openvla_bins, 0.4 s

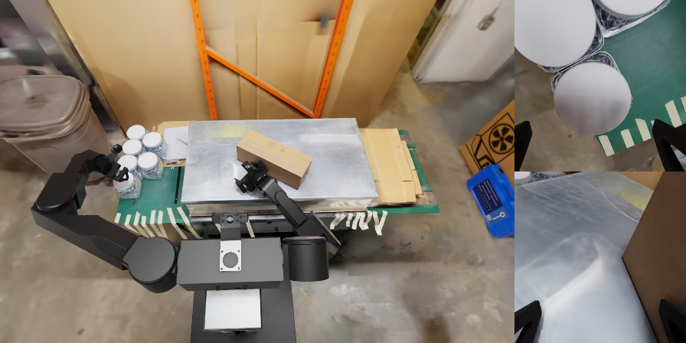R -56 2 1228, -58 -34 74, 69 -69 22, 98. L -623 12 1250, 6 36 93, 92 35 -20, 100. Camera 1254, 2 -52 -86

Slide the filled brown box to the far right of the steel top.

145 109 140 128 134 138 255 128 128 128 128 128 128 255
